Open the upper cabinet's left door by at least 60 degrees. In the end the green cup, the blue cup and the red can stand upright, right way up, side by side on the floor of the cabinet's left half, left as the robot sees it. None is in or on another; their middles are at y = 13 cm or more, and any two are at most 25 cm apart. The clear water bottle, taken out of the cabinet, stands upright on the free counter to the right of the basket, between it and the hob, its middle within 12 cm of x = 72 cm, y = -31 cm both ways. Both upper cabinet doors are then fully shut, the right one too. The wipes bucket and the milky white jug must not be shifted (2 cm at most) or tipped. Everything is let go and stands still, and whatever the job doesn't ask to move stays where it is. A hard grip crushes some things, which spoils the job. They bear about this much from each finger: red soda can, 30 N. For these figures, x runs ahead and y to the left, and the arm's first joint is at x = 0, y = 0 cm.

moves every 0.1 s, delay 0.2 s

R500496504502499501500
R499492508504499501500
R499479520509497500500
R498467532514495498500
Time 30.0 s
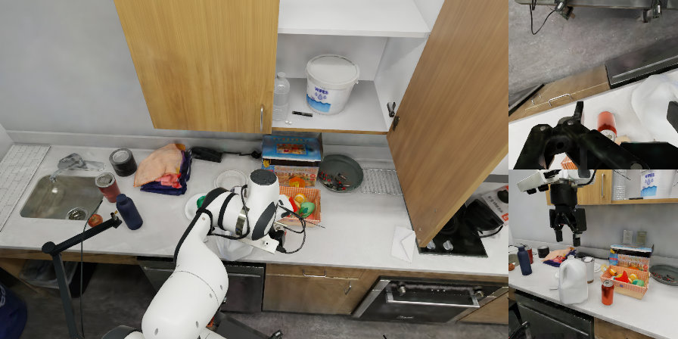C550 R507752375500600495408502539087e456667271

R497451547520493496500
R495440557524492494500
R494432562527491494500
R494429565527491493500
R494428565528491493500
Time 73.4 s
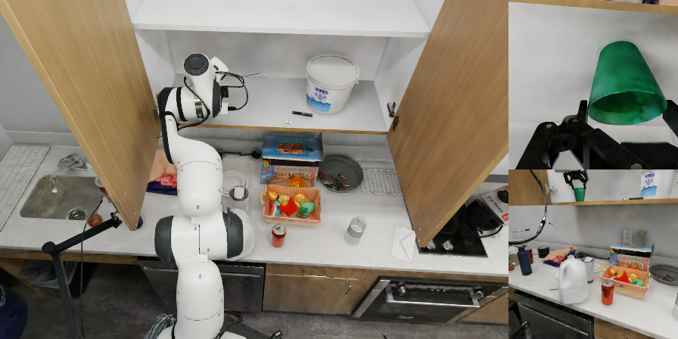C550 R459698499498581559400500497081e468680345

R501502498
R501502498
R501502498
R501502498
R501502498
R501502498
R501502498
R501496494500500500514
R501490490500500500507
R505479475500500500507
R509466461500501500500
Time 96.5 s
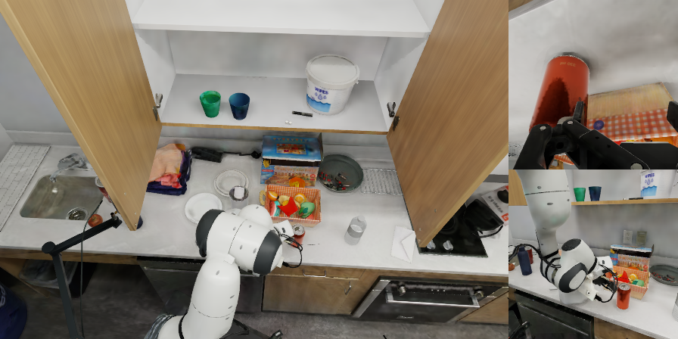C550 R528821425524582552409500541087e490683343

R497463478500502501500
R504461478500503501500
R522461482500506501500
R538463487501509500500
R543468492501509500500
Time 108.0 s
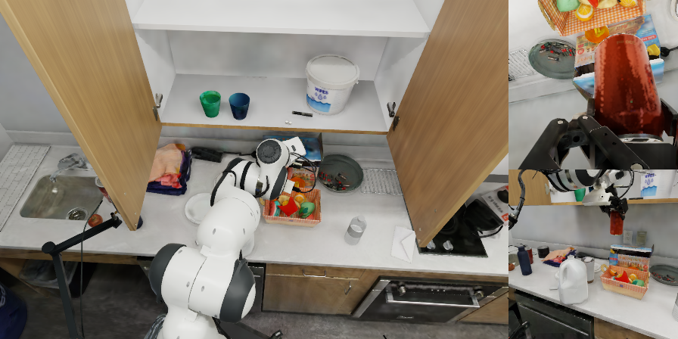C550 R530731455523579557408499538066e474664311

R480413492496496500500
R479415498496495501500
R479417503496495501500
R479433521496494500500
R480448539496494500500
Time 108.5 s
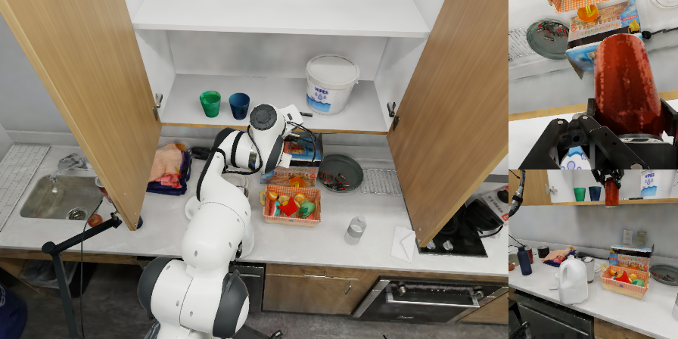C550 R522698454520579558406499533066e472663307

R482474563496493500500
R485494581496493501500
R489509588496494501500
R492514588497495501500
R498520572497496500500
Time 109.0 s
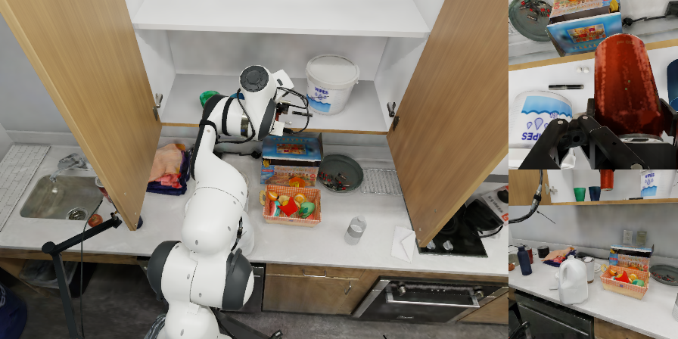C550 R513686473514579559403499524066e474668321

R503523554498498500500
R508519532
R510513516
R509503504
R508501498
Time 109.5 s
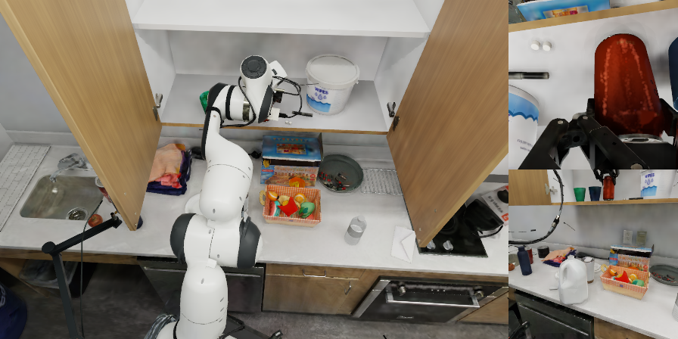C550 R510696495511580559402499520066e479679342

R507501496
R507501495497501499500
R507501495497501499500
R507501495497501499500
R507501495497501499500
R507501495
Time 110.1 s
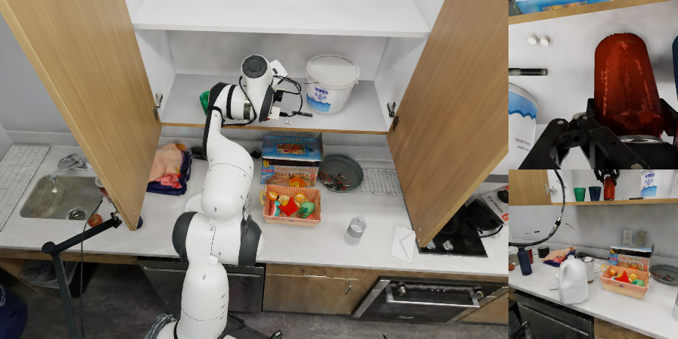C550 R511696495511580559402499520066e479680344

R506501496
R504501498
hold
hold
hold
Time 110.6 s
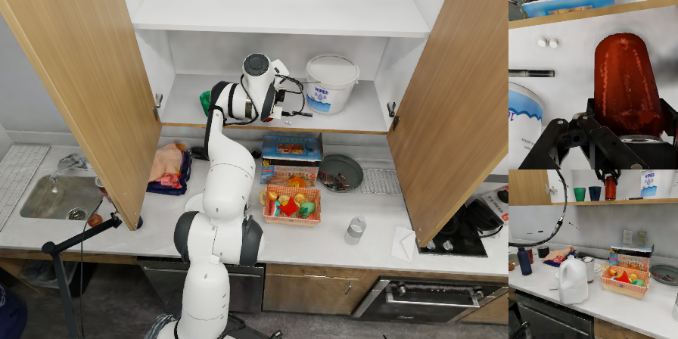C550 R513696494512581557402500520066e480681345

hold
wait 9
R498495496500500501512
R497490492500500501512
R496476481500500500511
R495462471
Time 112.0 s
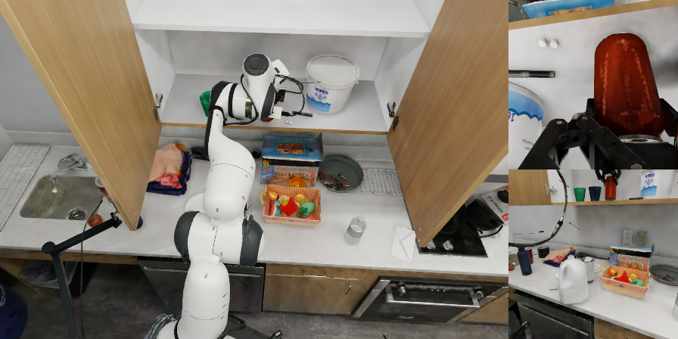C550 R513696494512581557402500521076e480680344

R500453453502502500500
R506451437503503500500
R516461420504506499500
R523474408505507499500
R523483400506509499500
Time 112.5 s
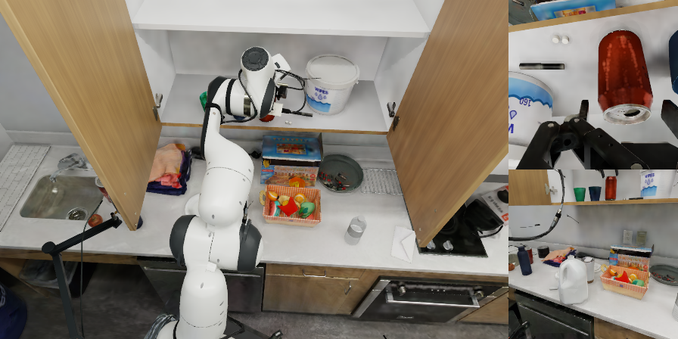C550 R514683483514580558403501523078e478674334

R520489397507510499500
R505493394508510499460
R492495394508510499460
R472497398508509498460
R458499403508509498460
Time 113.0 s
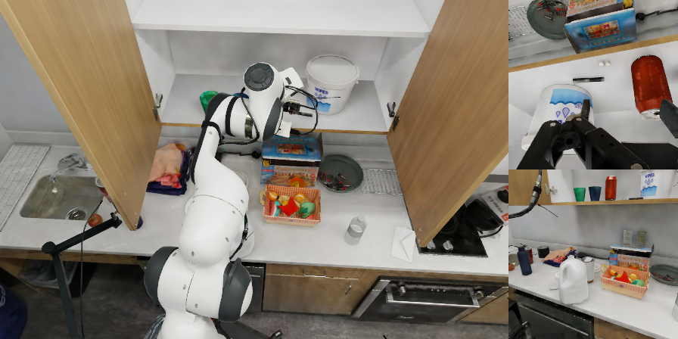C550 R521676452523577560406501535067e470664305

R447500410508507497460
R441501416508506497460
R441501419508505497460
R443501420507504497469
R445502420506503497478
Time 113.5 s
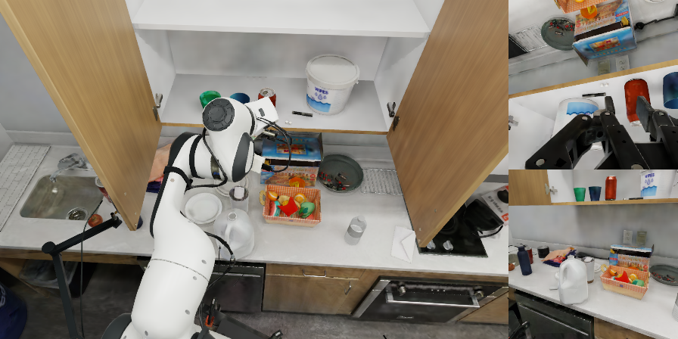C550 R502674424528573562409499542021e458667274

R446502420505503497487
R445502421505501497500
R443502422506500498500
R441502423506497499500
R440502425506495500500
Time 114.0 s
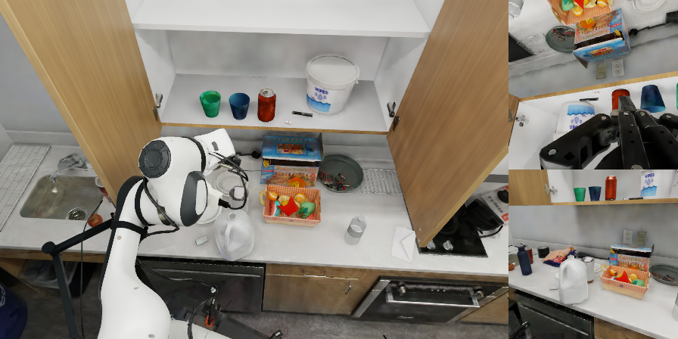C550 R480672398534569564411502545000e448680249

R439502426505492501500
R439502428505490501500
R436503433505487501500
R433503437506485501500
R427504449506484501500
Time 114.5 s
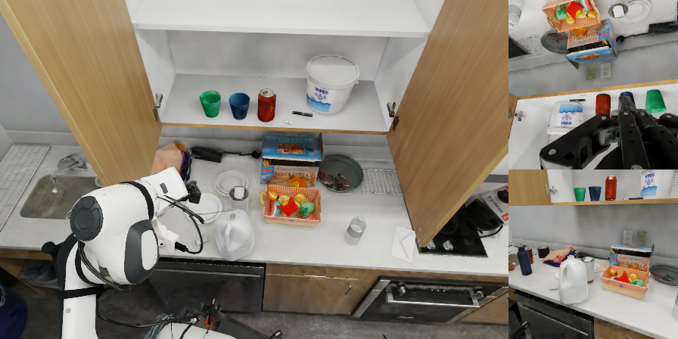C550 R457671373530566569407502538000e447698231

R422504460506485501500
R418505476505489501500
R416505488504493501500
R422502497503497501500
R428499501503499501500
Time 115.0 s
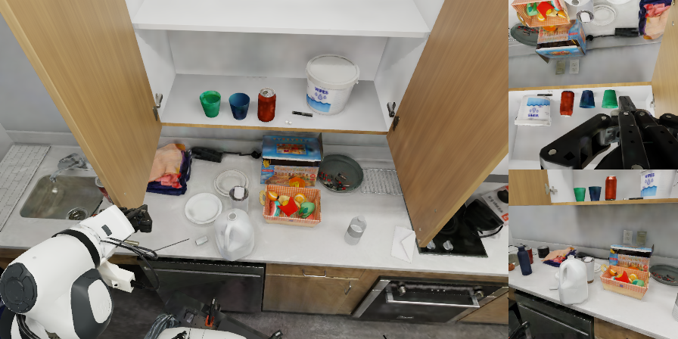C550 R428672358519560578403502523000e451709223

R440495504503501502500
R450494506502501502500
R463493506
R473494504
R483495502499499503500
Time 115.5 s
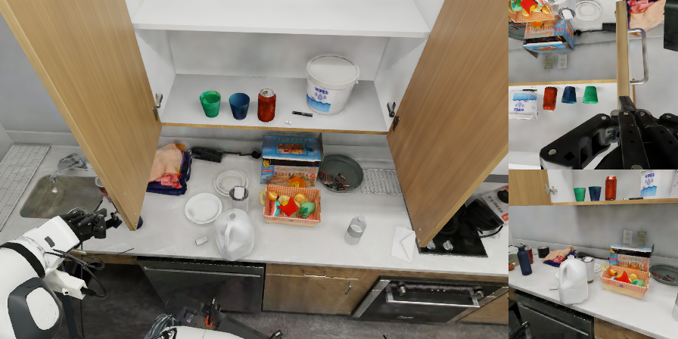C550 R407673358522556580403502525000e444709224

R489496501499499503500
R492497500498498503500
R493498500499498503500
R493498500499498503500
R493498500499498503500
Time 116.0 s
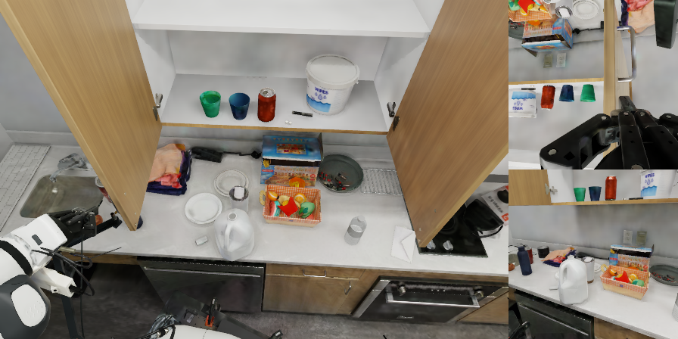C550 R404672359522556580403502525000e442708226

R495497500
R497497501
R500498501
hold
R502499500
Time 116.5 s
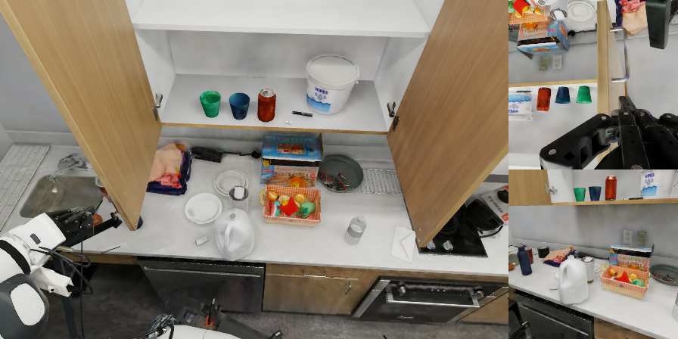C550 R402672359519557580403500524000e442708226

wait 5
R499501504
R497501508501500499500
R495500518502500499500
R492500528503500498500
R492499537504499498500
R493499542504499498500
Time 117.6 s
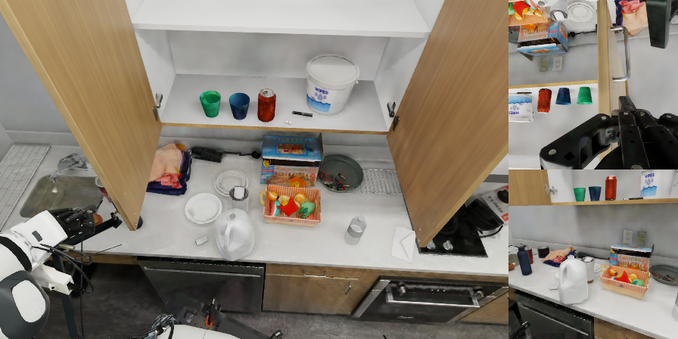C550 R403672361520557580403499525000e440706227

R499499538503499499500
R504500532502498499500
R510500521502498499500
R516500513503497499500
R526499507503497499500
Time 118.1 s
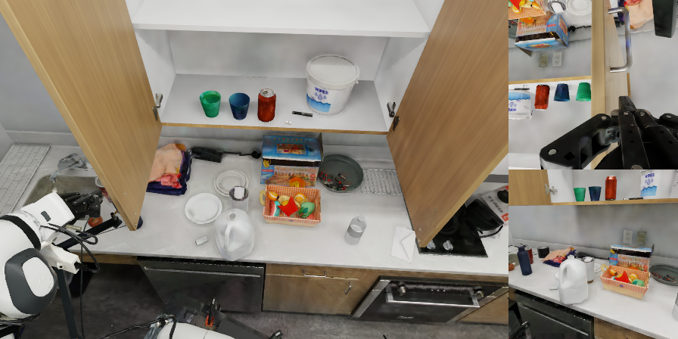C550 R404672372521557580403500526000e437703231

R534499505504497499500
R544500504504497499500
R551501504505498498500
R559502506505498497500
R565503509506498497500
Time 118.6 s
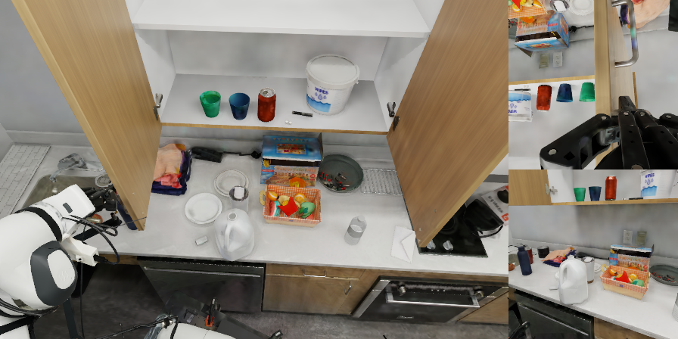C550 R415671374519558580403498524000e439702230

R569503515506498497500
R572504520506498497500
R571504528505498496500
R569504533505498496500
R565504540504497496500
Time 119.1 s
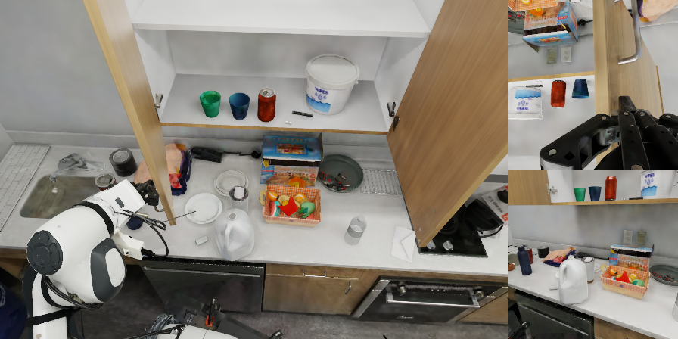C550 R440670380518555581403497523000e444701229

R562503545504497497500
R560502550504498497500
R558502554503498496500
R556501556503498496500
R554501558503498496500
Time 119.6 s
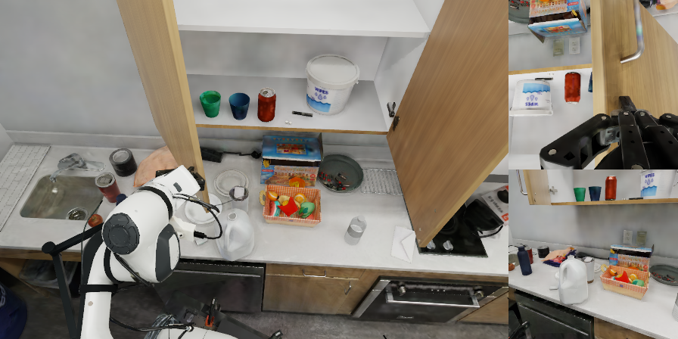C550 R464671393516553583402497521000e449693234

R551499560503498496500
R548497562503498496500
R545496565503498496500
R542495568503498496500
R538495572503498496500
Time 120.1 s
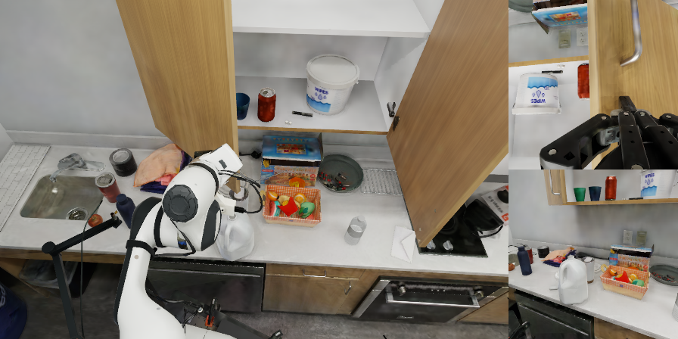C550 R484672412515552584402496520000e454679248

R534494574503497496500
R528494577503497496500
R523493578503496496500
R517493577504496497500
R513492576504496497500
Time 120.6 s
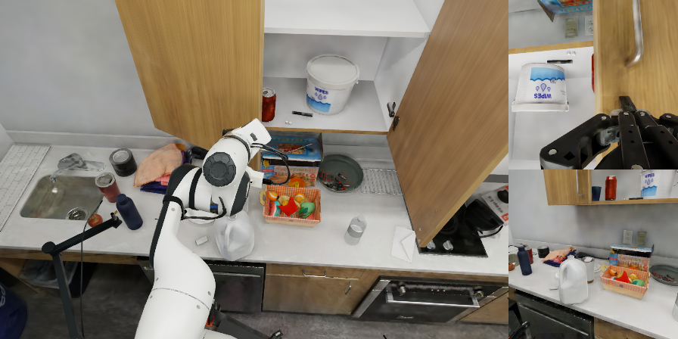C550 R500673434516551584402498520000e462667269

R508492571504496498500
R504491566504496498500
R500491559504496498500
R497490553505496498500
R494490546505497498500
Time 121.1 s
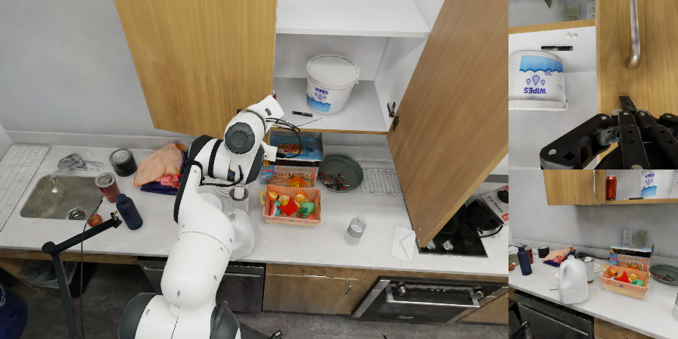C550 R507674456515551585402499519000e468663291

R493490540505497498500
R491490532504497498500
R491490527504497498500
R490491519504497499500
R489492513504498499500
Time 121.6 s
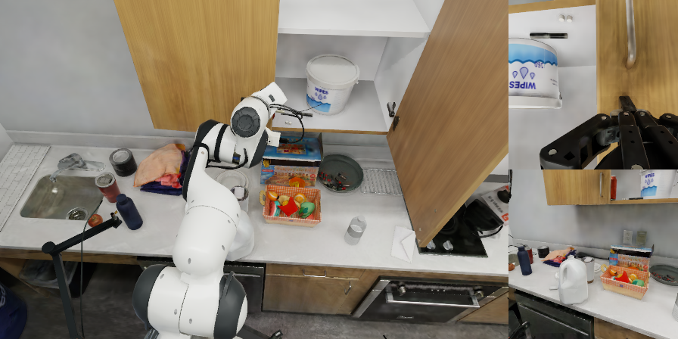C550 R509673469515550585402499518000e470663303

R489492508503498499500
R488492505503498498500
R488493504503498499500
R488494504503498499500
R489495504503498499500
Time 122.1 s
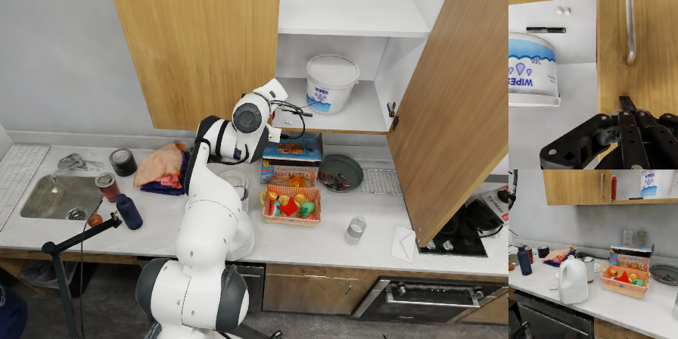C550 R509673471514549586402499517000e471663305

R493497502
R497499501
hold
R501502499
R501502499
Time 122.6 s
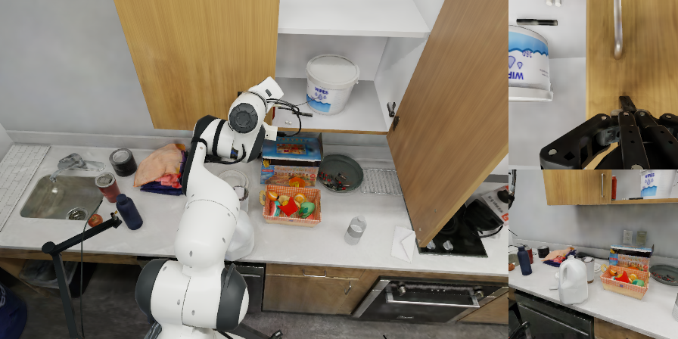C550 R506671472513547587401500516000e471663306

R500502499
R500502499
R499501499
hold
hold
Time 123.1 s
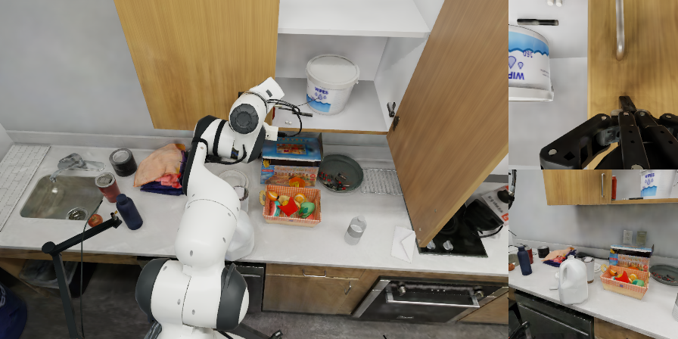C550 R507671472513547587401499516000e471663305

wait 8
R504500493
R508500487501501500500
R521500470502503499500
R533500455502505499500
R544501438502507499500
R550501425502507499500
R551502418502507499500
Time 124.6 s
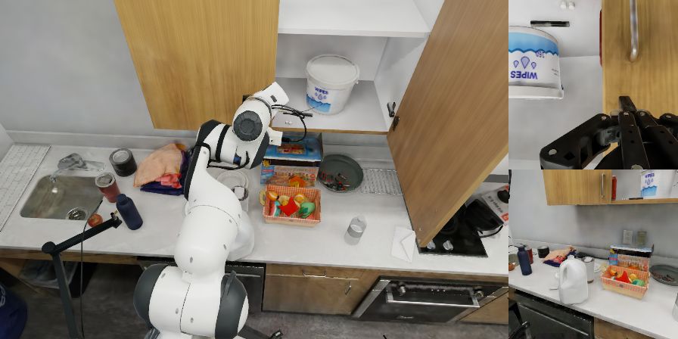C550 R514671464517545588402500520000e471663298

R550504416502506499500
R548505416501505500500
R546505417500504500500
R545504418500503500500
R544505419499503500500
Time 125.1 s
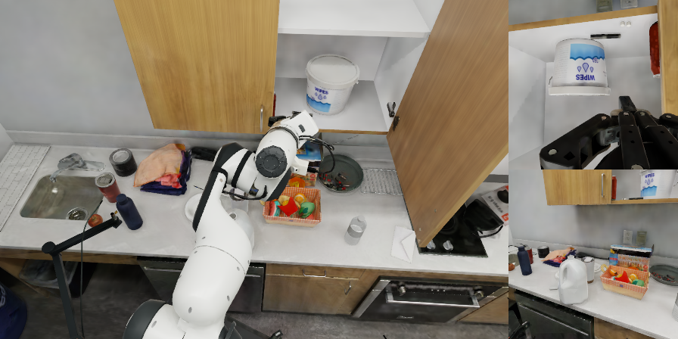C550 R535670436526542587404500529000e470664278

R543505420498503501500
R543505420498503501500
R543504421498504501500
R544503421497505501500
R544503421497505500500
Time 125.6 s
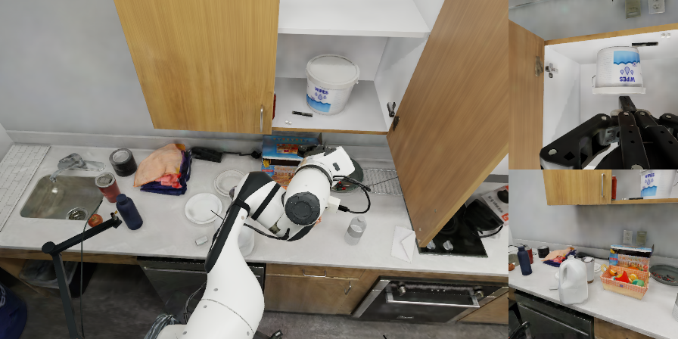C550 R555670407532540586406499535000e468670261

R545503422497506500500
R546503422497506499500
R547503422496507499500
R548503422496507500500
R548502422496507500500
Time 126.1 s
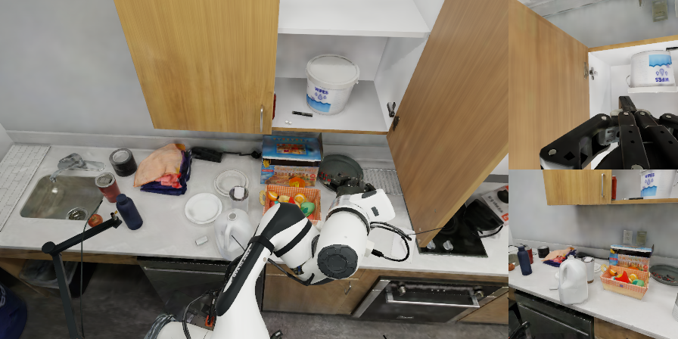C550 R573671378539539583410498543000e465676250

R553499425496507500500
R557497427496507500500
R568497440496506500500
R577496452495505500500
R584496474495503500500
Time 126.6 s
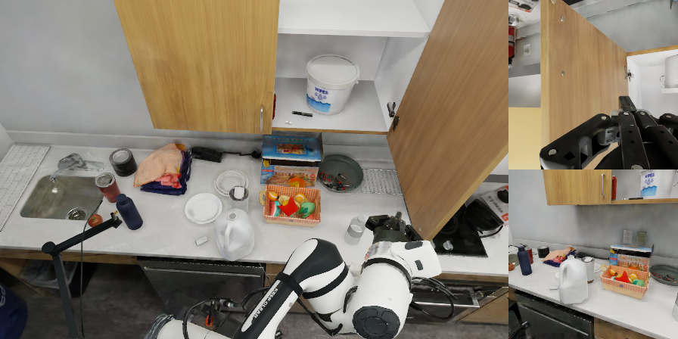C550 R592672351547539579415497552000e466679245

R589495492494502500500
R581493505494501500500
R571490510494501499500
R553486508494501499500
R538485503495501499500
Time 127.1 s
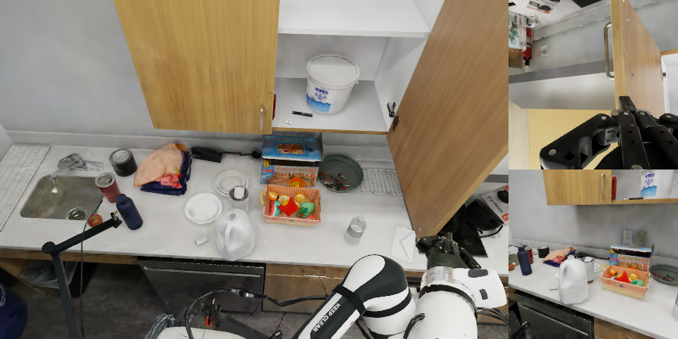C550 R620675345548539578416496553000e481678249

R523485498495501499500
R513487495496501499500
R507489494496501499500
R505491495496500500500
R504492495496500500500
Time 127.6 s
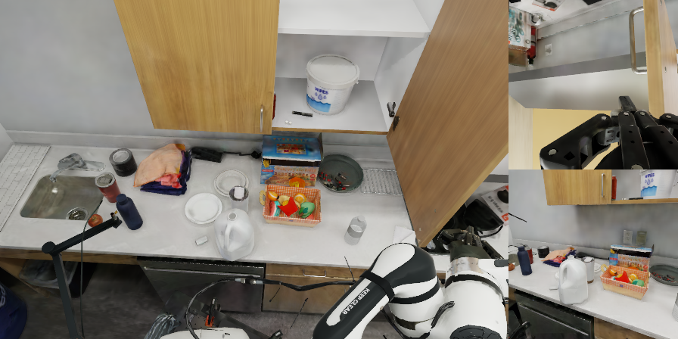C550 R628673347549540578416498554000e490676255

R504492496496500500500
R504492497497501500500
R503495499
R502498500
hold
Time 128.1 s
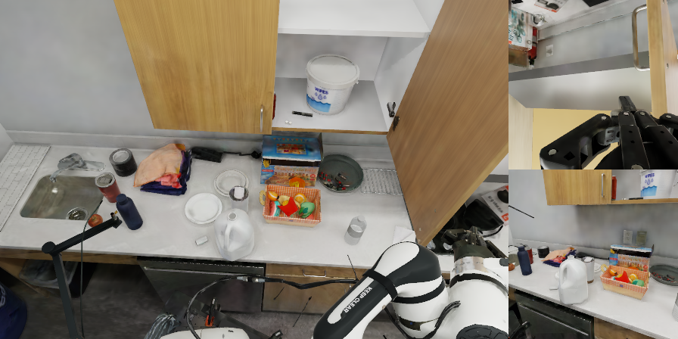C550 R629671346549542577416499554000e490675257

R501502499
R500502498
R499501498
hold
R498499500
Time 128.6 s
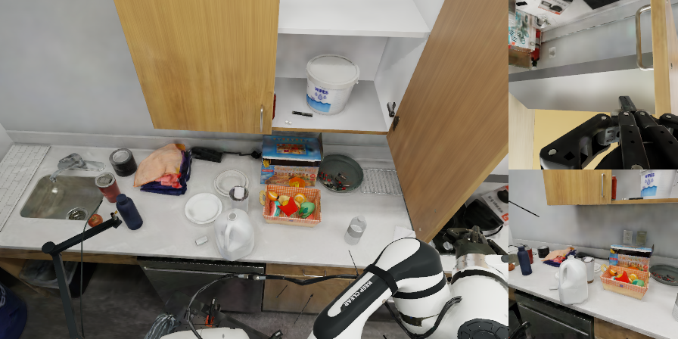C550 R630671346550543575416500555000e490674259

R498499501
R498499501
R498499501
R498499501
R498499501
R498500501
R498500502
R498500502
R498501501
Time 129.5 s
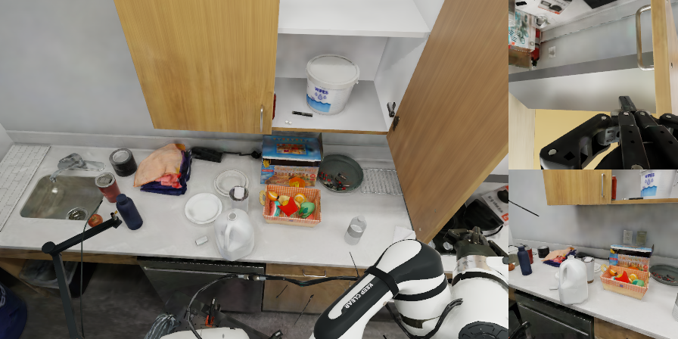C550 R630671345549542576416499555000e490674258

hold
hold
hold
hold
hold
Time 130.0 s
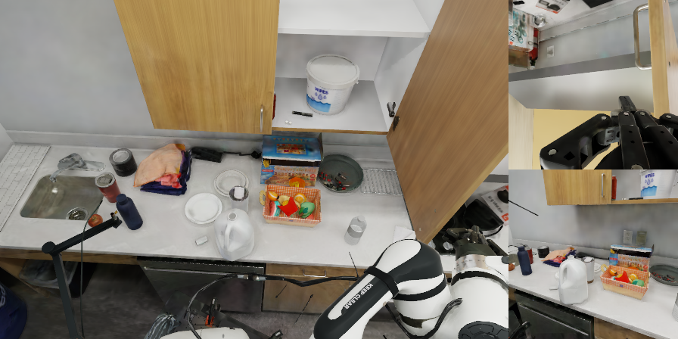C550 R629671346549542577416499554000e490675258

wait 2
R501500503
R502500508
R502500518
R504500527
R507500533
R511499535
R511500529499503498500
R509499522499503498500
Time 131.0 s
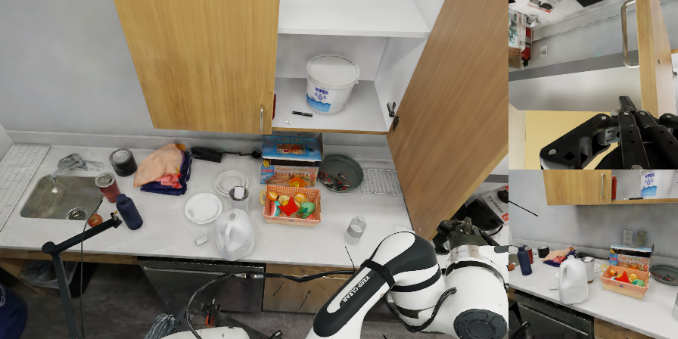C550 R627671355546542578415498552000e491674259

R499497512499503498500
R488496508
R476497505500501499500
R466499503500500499500
R456500505500498499500
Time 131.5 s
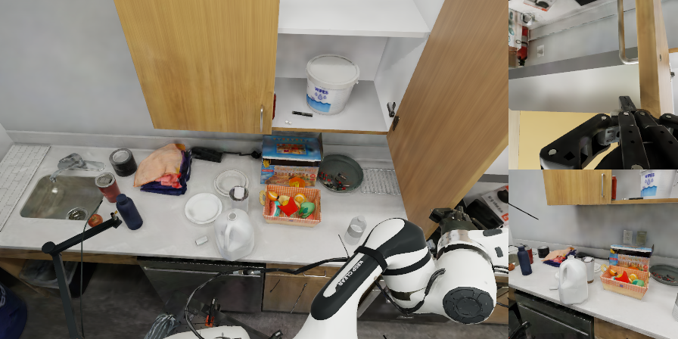C550 R624671360547543577415499552000e490673261

R449501506500497498500
R440501510501496498500
R433501512502495498500
R428501518502494499500
R425502522502494499500
